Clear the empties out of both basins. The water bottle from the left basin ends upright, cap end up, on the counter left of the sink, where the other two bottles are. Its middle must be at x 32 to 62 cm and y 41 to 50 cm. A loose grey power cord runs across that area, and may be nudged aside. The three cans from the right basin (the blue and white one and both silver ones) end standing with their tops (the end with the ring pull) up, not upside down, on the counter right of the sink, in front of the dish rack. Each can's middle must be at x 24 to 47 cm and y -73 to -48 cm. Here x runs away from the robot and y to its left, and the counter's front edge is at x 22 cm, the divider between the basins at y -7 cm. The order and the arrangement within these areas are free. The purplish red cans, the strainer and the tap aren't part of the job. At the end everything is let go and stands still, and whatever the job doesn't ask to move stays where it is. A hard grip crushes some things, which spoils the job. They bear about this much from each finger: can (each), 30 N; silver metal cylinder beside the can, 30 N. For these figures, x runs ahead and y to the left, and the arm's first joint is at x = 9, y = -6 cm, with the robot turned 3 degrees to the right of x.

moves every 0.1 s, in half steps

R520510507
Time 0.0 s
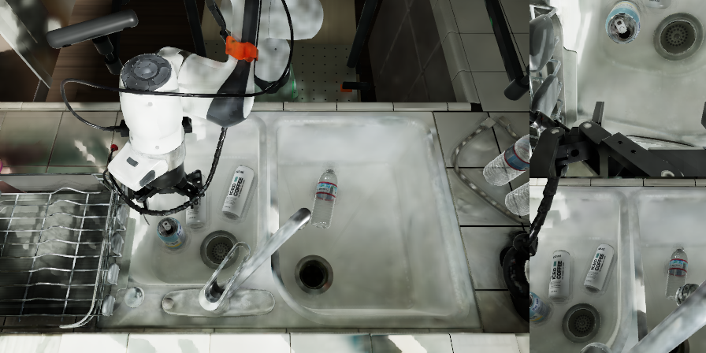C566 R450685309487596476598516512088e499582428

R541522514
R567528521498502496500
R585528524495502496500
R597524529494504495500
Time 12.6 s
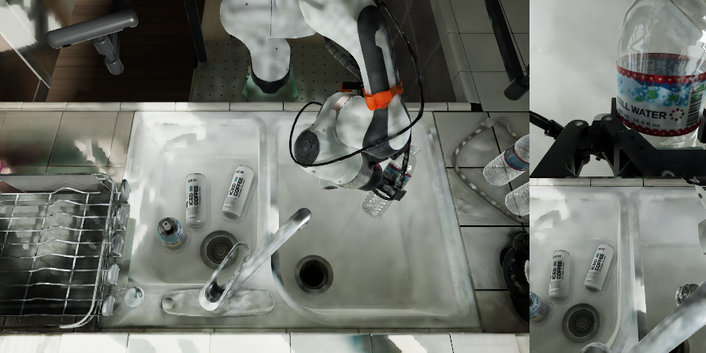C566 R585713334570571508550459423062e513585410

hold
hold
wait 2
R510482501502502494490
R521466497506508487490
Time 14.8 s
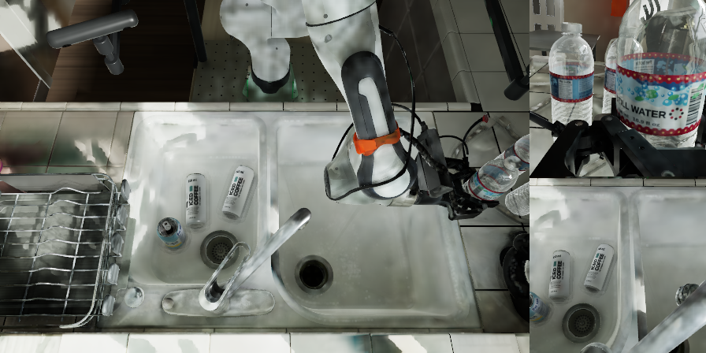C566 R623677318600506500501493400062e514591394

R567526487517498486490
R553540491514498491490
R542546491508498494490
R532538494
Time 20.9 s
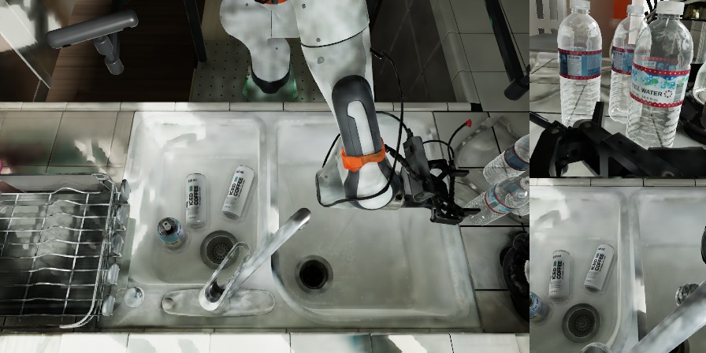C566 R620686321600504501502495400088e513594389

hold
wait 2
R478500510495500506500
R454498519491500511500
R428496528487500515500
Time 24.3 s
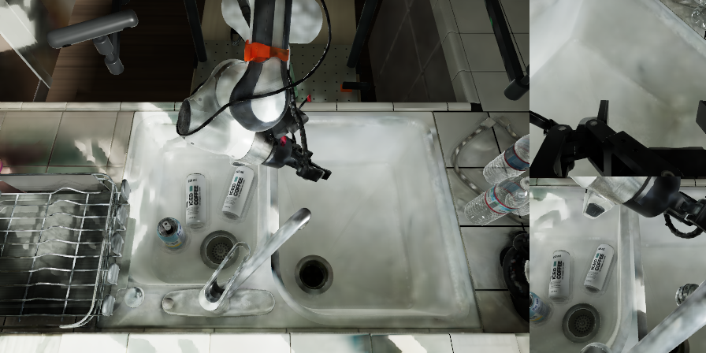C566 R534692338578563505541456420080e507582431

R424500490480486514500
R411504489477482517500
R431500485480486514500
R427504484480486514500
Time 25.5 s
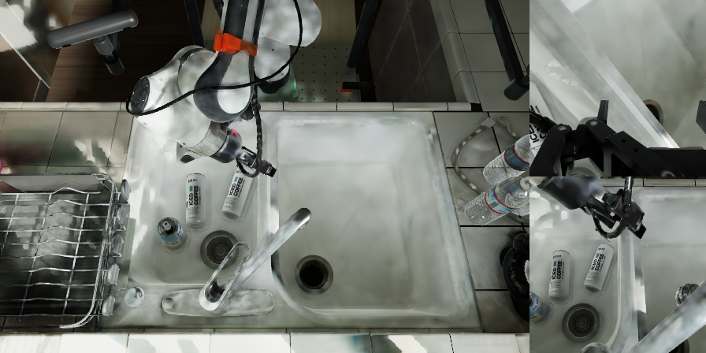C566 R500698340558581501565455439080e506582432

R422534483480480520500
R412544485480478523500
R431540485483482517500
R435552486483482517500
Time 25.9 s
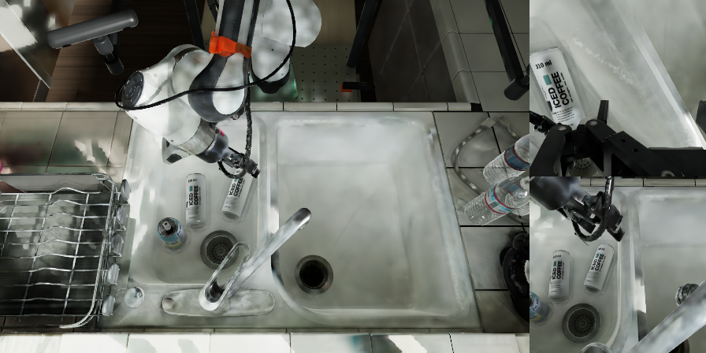C566 R490702340549587498573457447080e505582431

R434562487483480520500
R427572489482476524500
R431582490482476524500
R436590492482474524500
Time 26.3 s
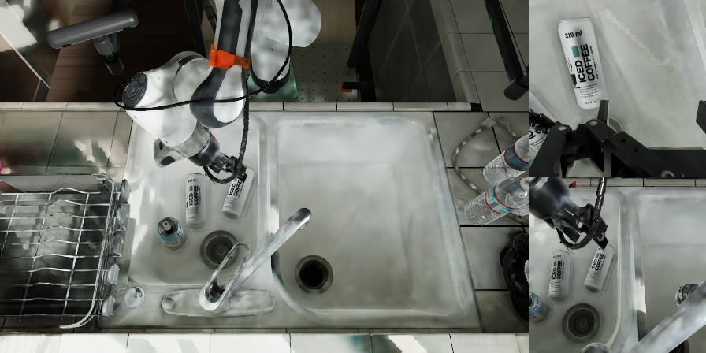C566 R481711339539592495582463457080e503582428

R440596493483474525500
R457574494490478518500
R468570494492482515500
R478566492491482513500
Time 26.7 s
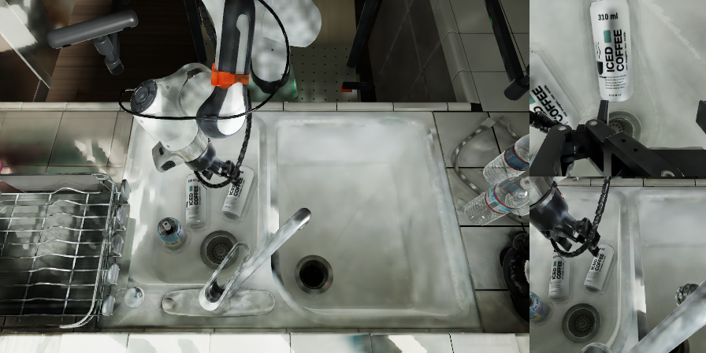C566 R475720340532595493588468464080e501583423

R482564490491484513500
R488562489492484512500
R495554488493486508500
R498544485493490505500
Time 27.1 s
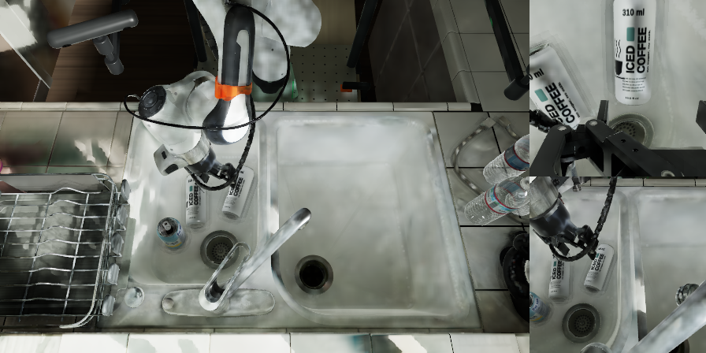C566 R472728342526596493591473470080e499583419

R502538483495492503500
R506534481493494502500
R509532481493494502500
R510534482493494502500
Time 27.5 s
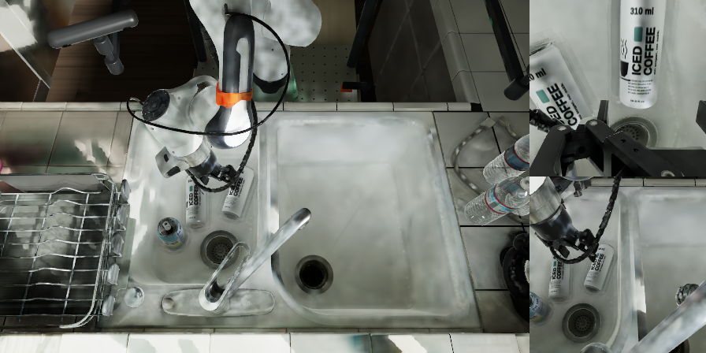C566 R472731342525597493592474472080e498584416

R510534485494496500500
R510532485494496500500
R508526485494496500500
R507520482494496500500
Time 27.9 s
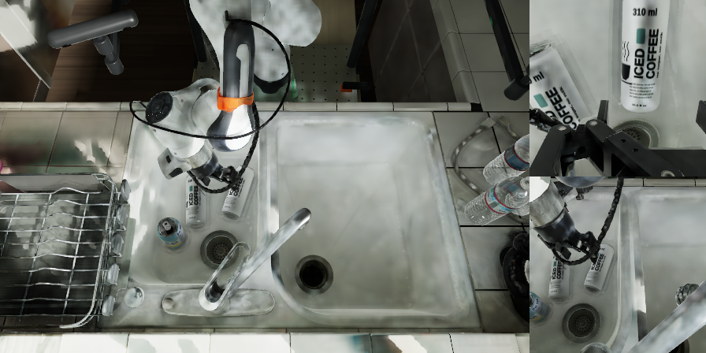C566 R472734342524597492593475472080e497584414

R507516482494496500500
R507514482494496500500
R507514482494496500500
R506514484
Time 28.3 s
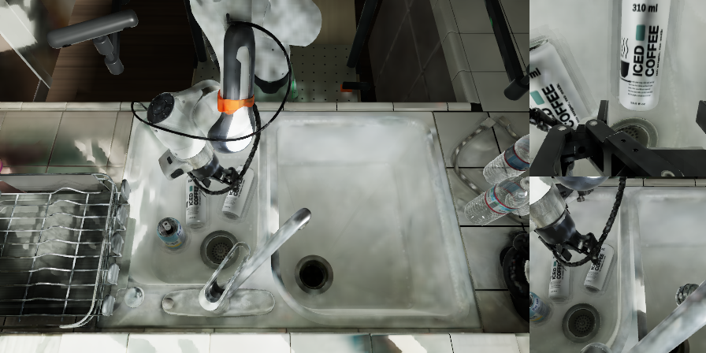C566 R472734341524597491593474473080e497584413

R504510490
R501506493
R498500493
R497496492
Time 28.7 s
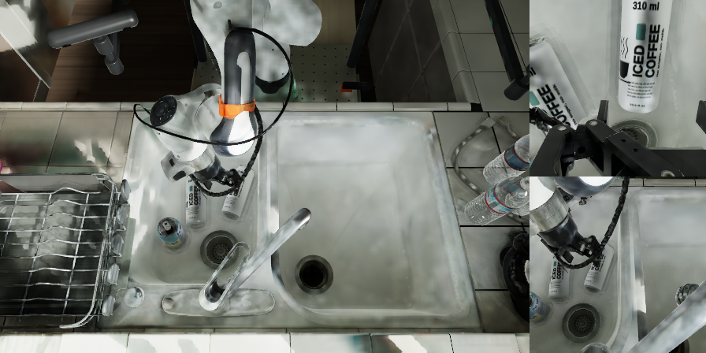C566 R473736340524597491593474475080e497585411

R497496495
R498496499
hold
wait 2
R509524505500502497500
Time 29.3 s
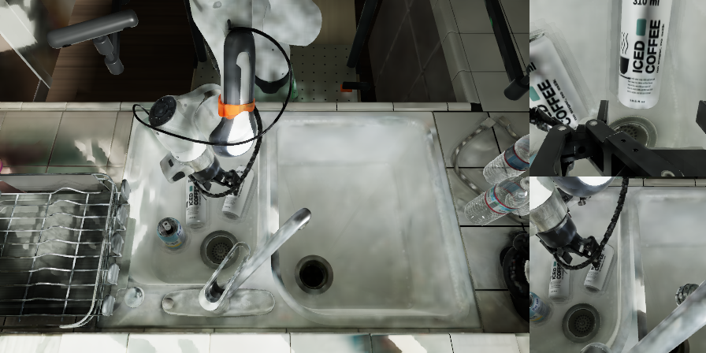C566 R473736340524597490593475475080e497585411

R516550509501504496500
R525576514
R528596517
R528598517
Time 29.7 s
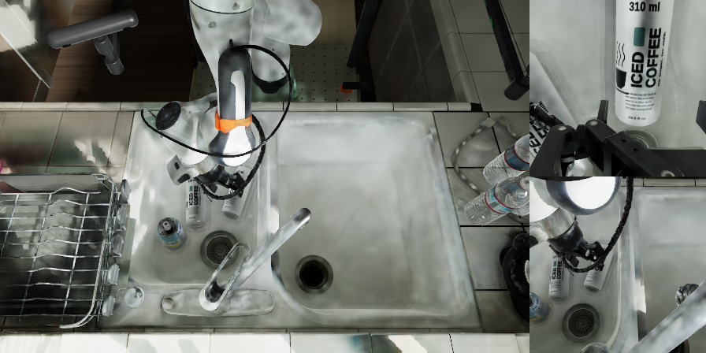C566 R477745341527596489592471473080e494588403

R527596515
R522588511
R516570506
R511556502
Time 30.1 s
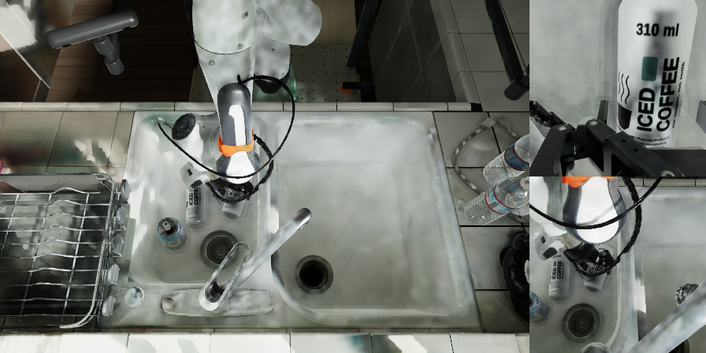C566 R481756344526596490592472473080e492593392

R503532500
R497516497
R493504496
R493498496
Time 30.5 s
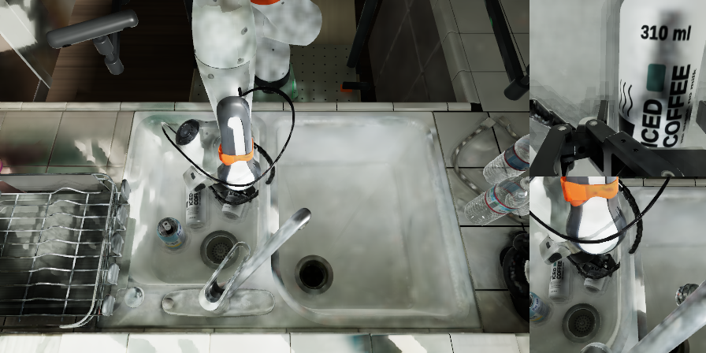C566 R482761343526596491592472473080e490596388

R493496499
R494496500
R496498502499502502478
R497498503500502500478
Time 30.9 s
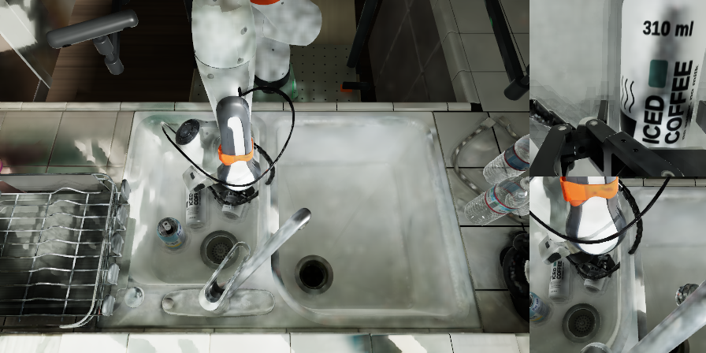C566 R481761343526596490592473472073e490596388

R499498504500500500479
R499498504500500500493
R502498504
R502498504
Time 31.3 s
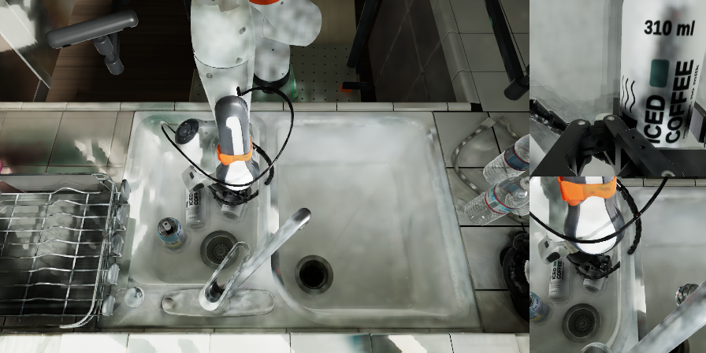C566 R481761343526596490592473472059e490596388

R502498504
R502498504
R502498504
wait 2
R500486503
R499474502
R492448501502494501500
R484424500503490503500
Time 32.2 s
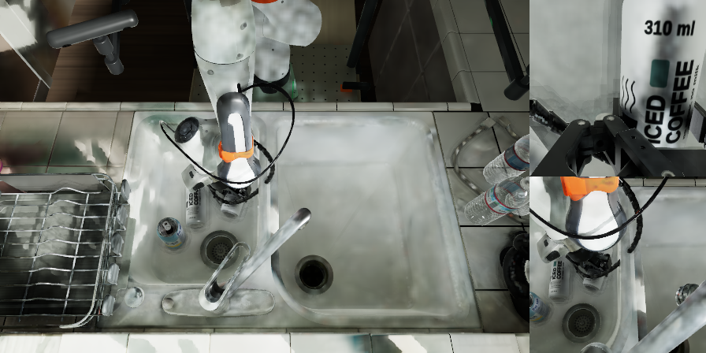C566 R480759343525596491593474474059e491594391

R473404500506484505500
R466394502506478508500
R471406506508480509500
R476424509506482508500
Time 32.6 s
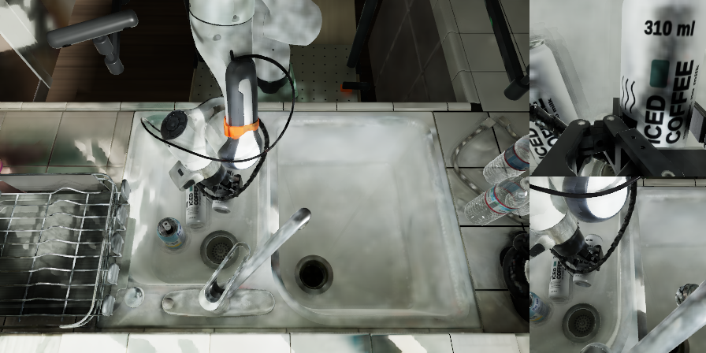C566 R474746342521598495596478484059e494588402

R489454509506490505500
R498478509506494502500
R501492508507498501500
R502498507507500501500
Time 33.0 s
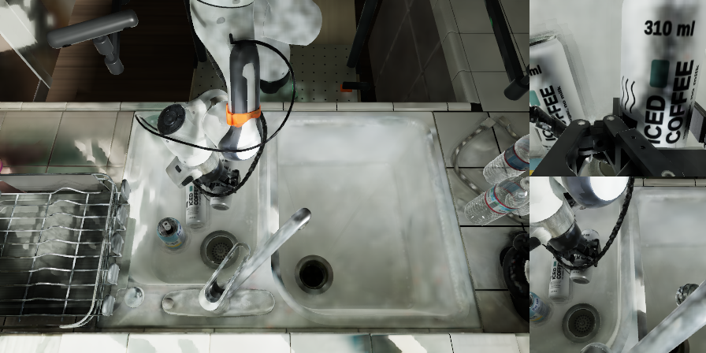C566 R473742343520598496597479488059e495586407

R500496506507500501500
R499496504507500501500
R499496502
R498494496
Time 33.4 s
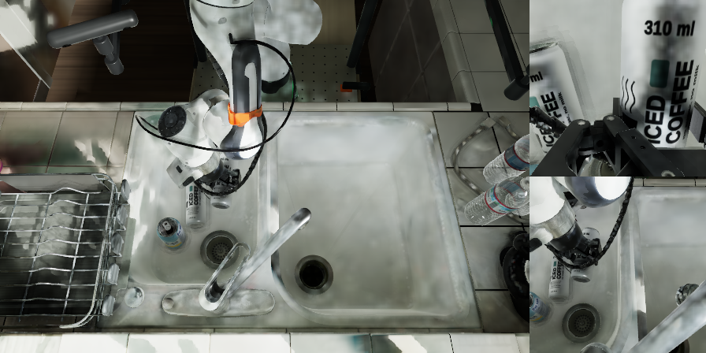C566 R473742344520598498597480488059e495586407

R498494493
R498494493
R498496496
hold
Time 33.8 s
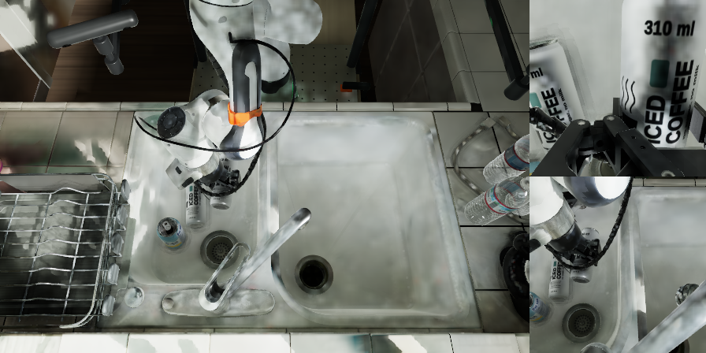C566 R473741343520598499597480487059e495586407

hold
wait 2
R487486502502492504500
R475472502505484507500
R455446506508474512500
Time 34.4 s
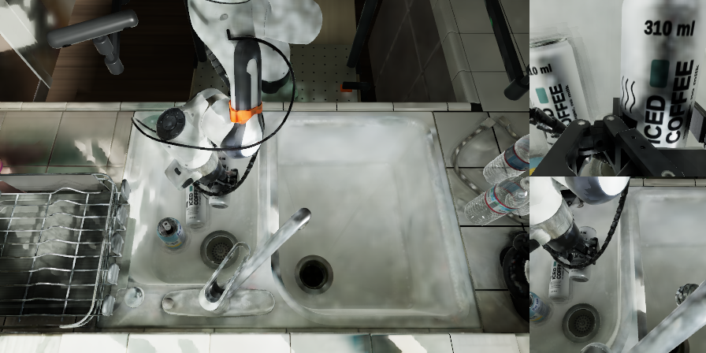C566 R472740344518598501598482491059e495586408

R441426507511466518500
R431414512513462522500
R430410516514462523500
R430412519514462523500
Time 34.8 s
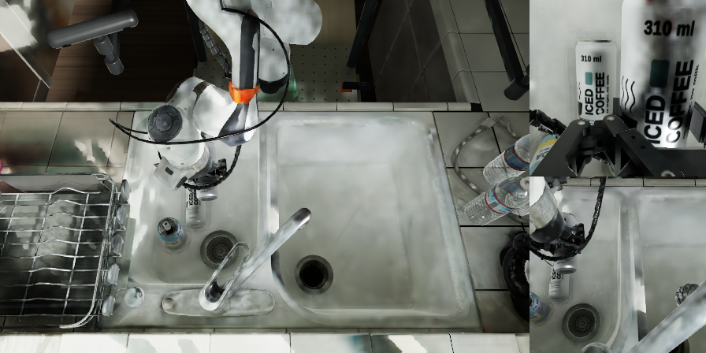C566 R462729346506599512599493510059e497584416

R432416520516462524500
R433422522519462524500
R435426520520462526500
R436430519522462527500
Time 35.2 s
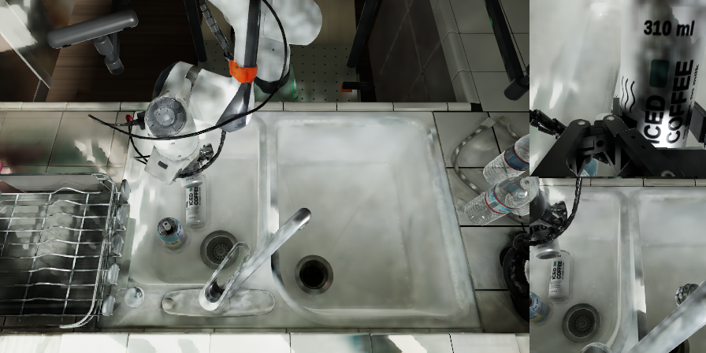C566 R451716350488597521596505529059e500583424

R437432517524462527500
R437436517524462527500
R436440516526460525500
R433446513529460525500
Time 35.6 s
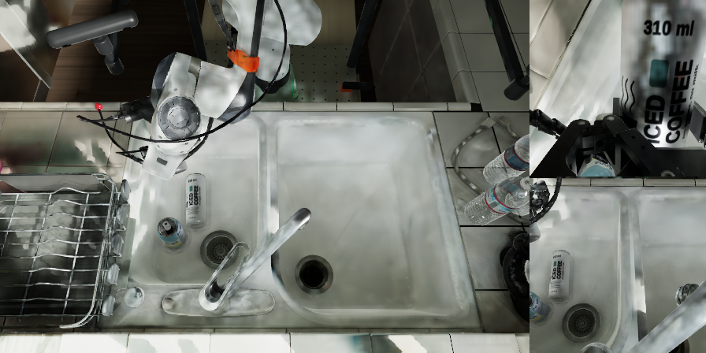C566 R438703355465589530586517548059e502582428

R432450515530460523500
R430456513533462523500
R429460512534462522500
R429466512536464523500
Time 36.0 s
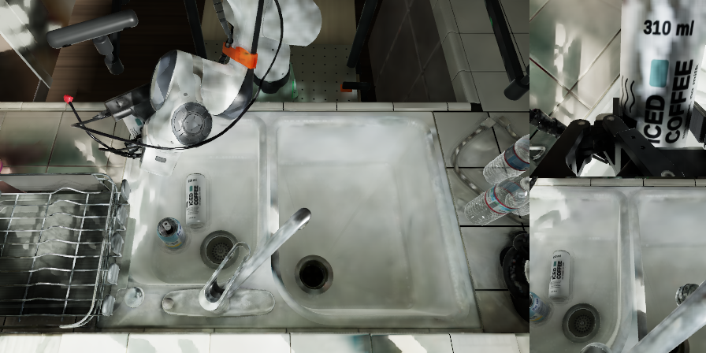C566 R425694358446576536574522564059e503582428

R429472512537466522500
R430480513540468521500
R430490516543470521500
R433500519544472523500
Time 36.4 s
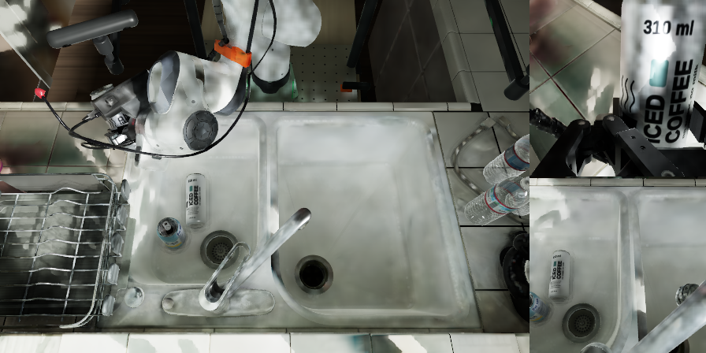C566 R414687362431561539562523575059e503582427

R436510524544474523500
R442516529544478523500
R446520535543480524500
R450526539543484527500
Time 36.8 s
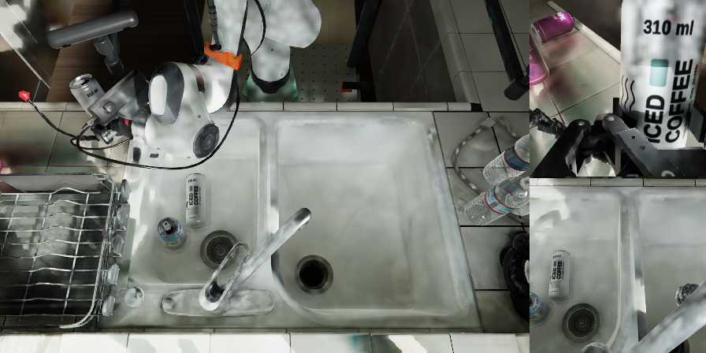C566 R401682368416536541549515586059e500583422

R453532544543486527500
R462542547540488524500
R465550546538490523500
R474564541532492518500
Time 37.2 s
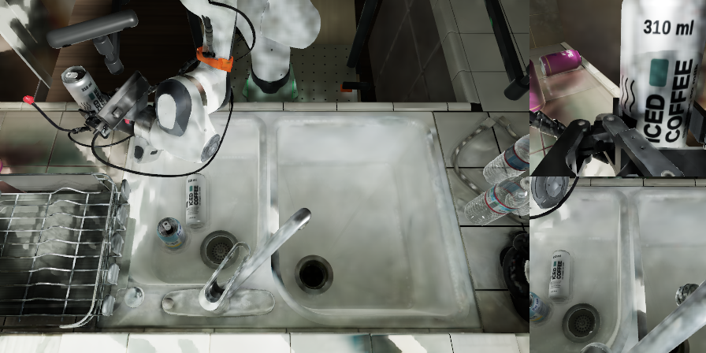C566 R393682376410512541542509590059e496584415

R483572535528496514500
R489574528523496507500
R494574516518498500500
R498572511512500495500
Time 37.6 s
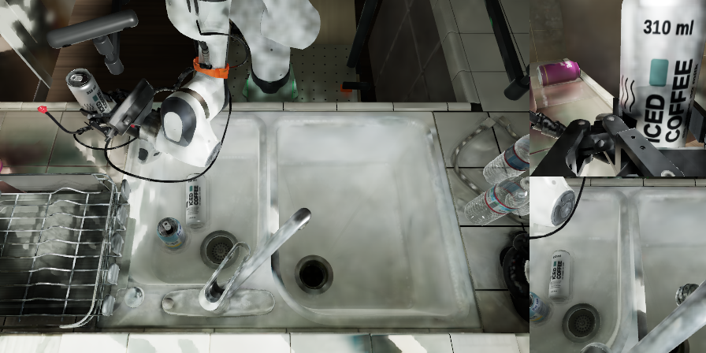C566 R391687380408501540540505591059e491587407

R501564508509500492500
R499558504508500491500
R500556503508502491500
R500556503508502491500
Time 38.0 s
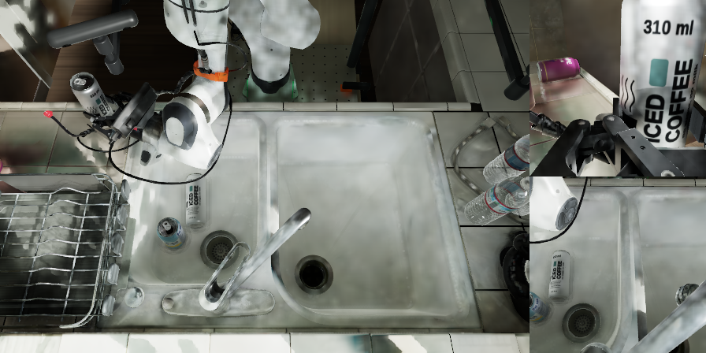C566 R391690380408500540540505592059e489588404

R502560504509502489500
R502558504509502489500
R502552504509502489500
R502546504508502491500
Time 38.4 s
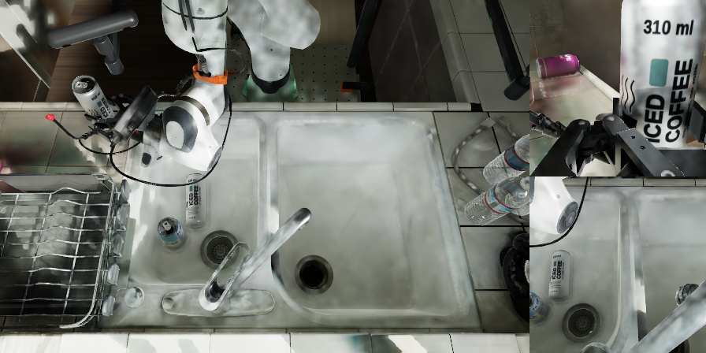C566 R391692380408500540540505592059e488589402

R502542504508502491500
R503542505508502491500
R503542505508502491500
R503538505508502491500
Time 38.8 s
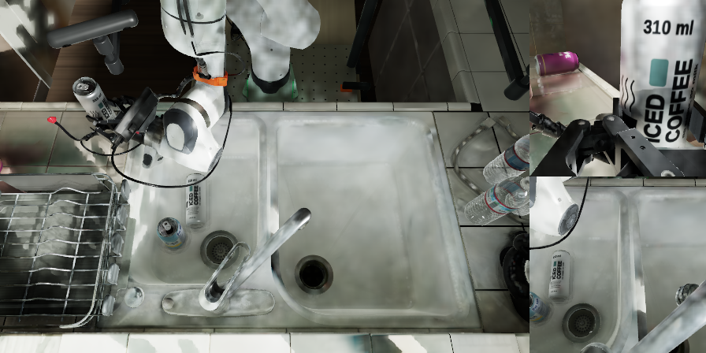C566 R391694380408500540540503592059e487590401

R502528504505502491500
R502518501502502494500
R501506498
R504502498
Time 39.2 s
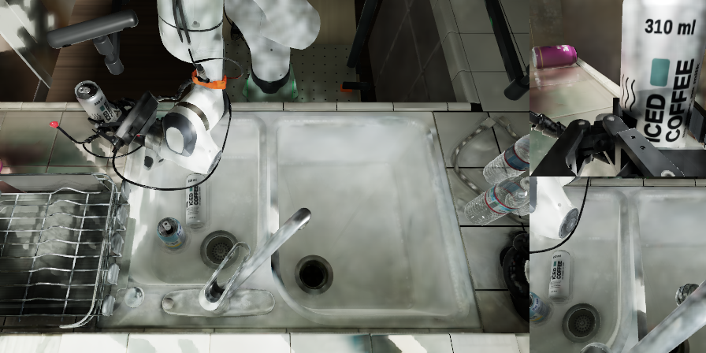C566 R391697380408501540540501592059e485591398

R506502500
R504502501
R505500504
R505500504
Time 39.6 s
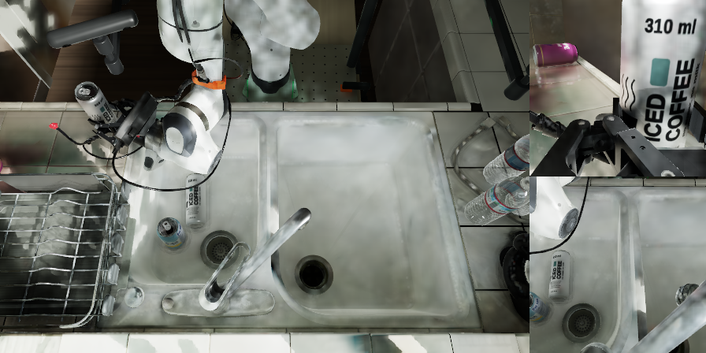C566 R391698380408502540540500592059e485591398

R505500504
R505498504
R505498504
R503498503
R503496503
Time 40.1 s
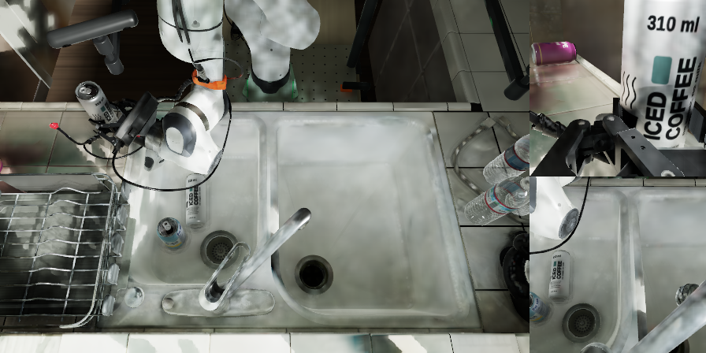C566 R391698380409502541541500591059e485591398

R502496501
R502496501
R502496501
R502496501
R502496501
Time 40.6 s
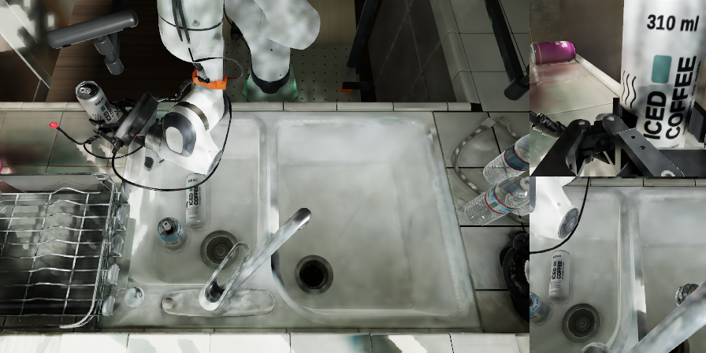C566 R391698380409503541541500591059e486591399

R502496501500500500529
R502496501500500500529
R502498501500500500529
R502498501500498500517
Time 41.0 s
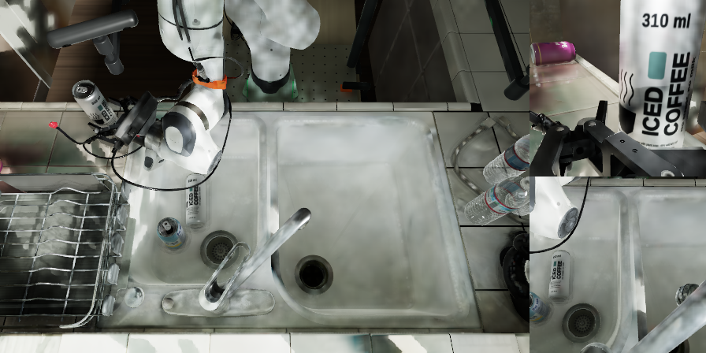C566 R391698380409503541541500591083e486591399

R502498501500498500505
hold
hold
hold
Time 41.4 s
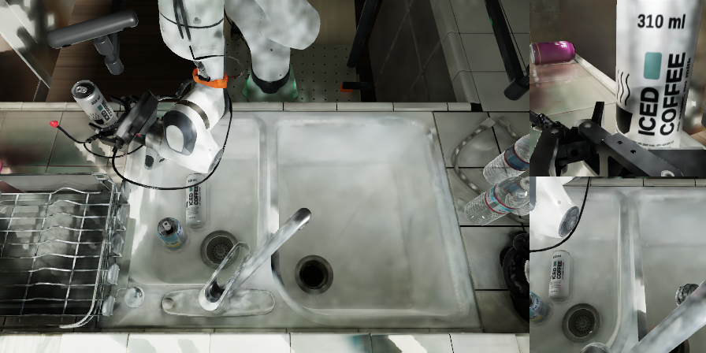C566 R391698381409503541541500591088e486591399

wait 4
R519490487
R541478477
R564472466500498497500
R582466460498498493500
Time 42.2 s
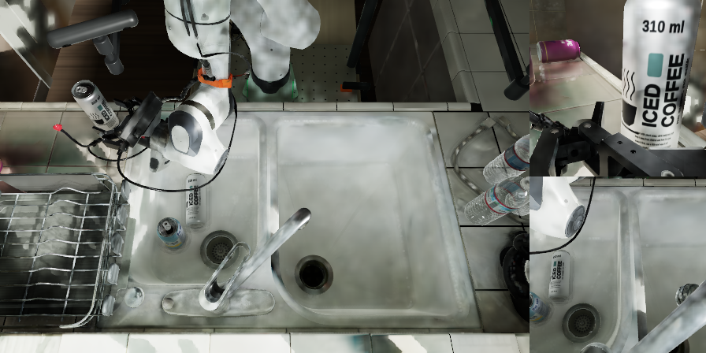C566 R396696377408505539539500592088e489589401

R591462460499496492500
R571466474500498494500
R571476474499496489500
R570488471498496485500
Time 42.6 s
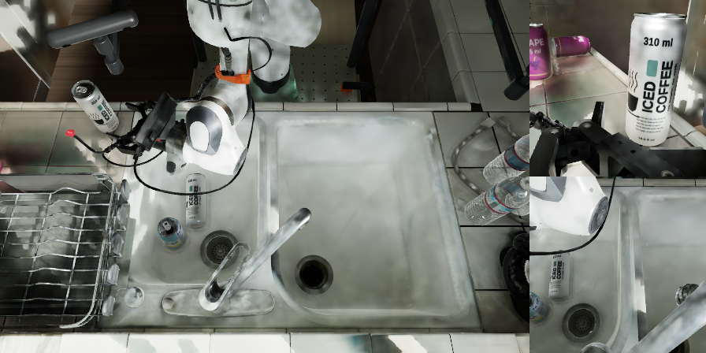C566 R407692370407510535535499594088e495586407

R580496461497494479500
R566498467496496483500
R567502466496494480500
R570508463496492478500
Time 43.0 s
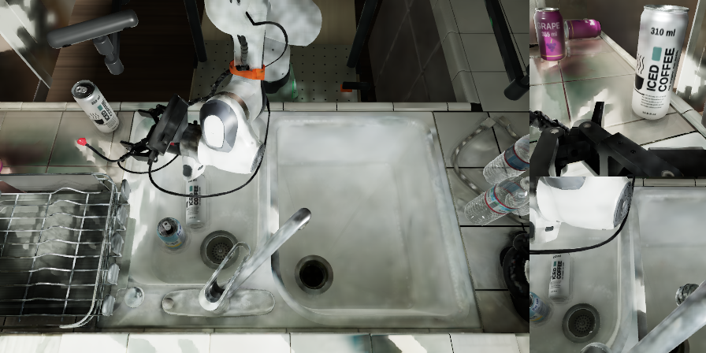C566 R417692364407519531531497595088e500584412

R576514455497490473500
R563508465497492479500
R562510459496492478500
R564516455495492475500
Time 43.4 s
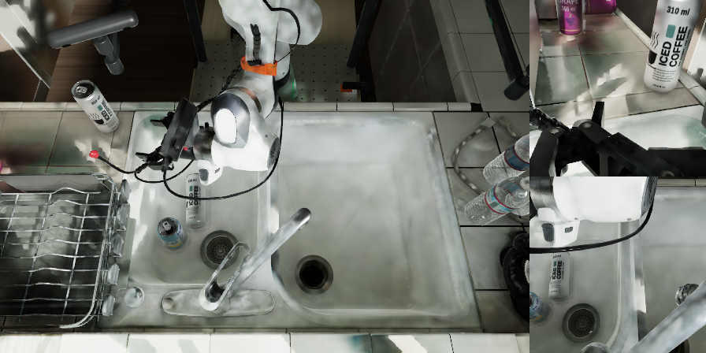C566 R425694357408529525524495597088e503583417

R570522447494490471500
R554516459496494478500
R551516451496494478500
R548522441495494475500
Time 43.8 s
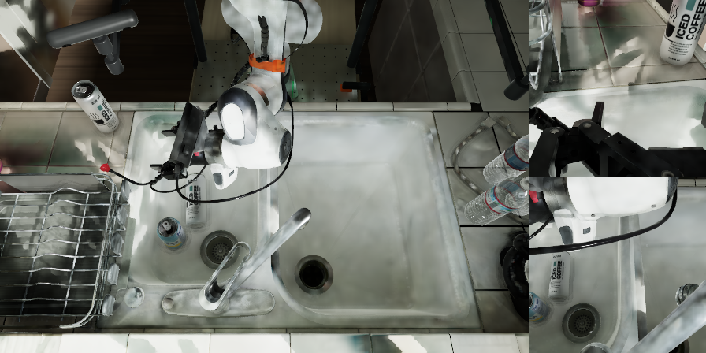C566 R434697350411543517517495599088e505583420

R553528427495492469500
R540520442496494478500
R535522438497494479500
R535530432497494476500
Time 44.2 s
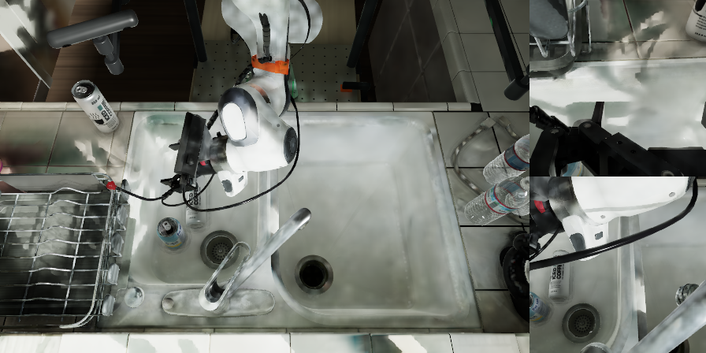C566 R440700341416553510509496600088e505583420

R538538419497494470500
R528534431498498477500
R521542428500498476500
R517554422500498476500
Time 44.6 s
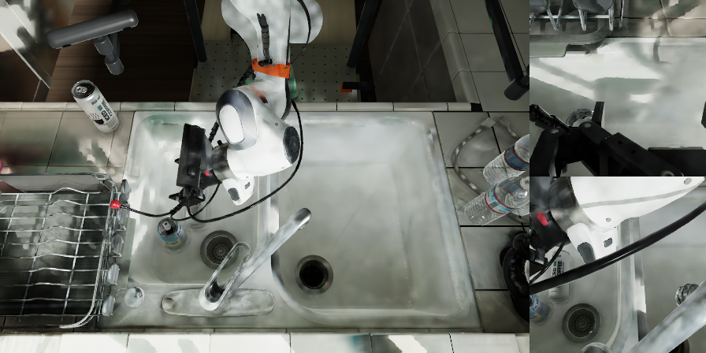C566 R445703331422563503502499600088e504583418

R517564411501498472500
R511556427501500477500
R501560432501502480500
R496562441502502483500
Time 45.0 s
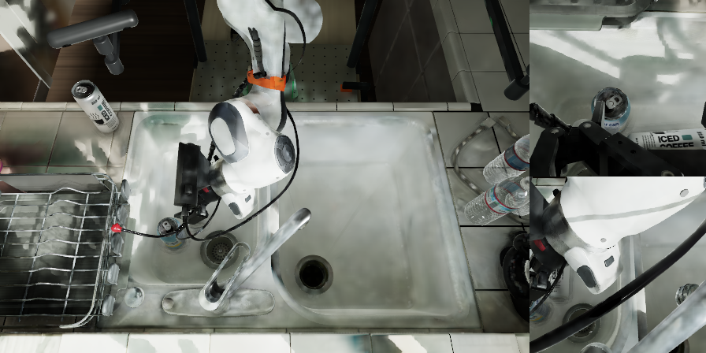C566 R448707322428570499498500600088e502584413

R492562445502504483500
R491560452502504486500
R489554458502504489500
R489548467504506490500
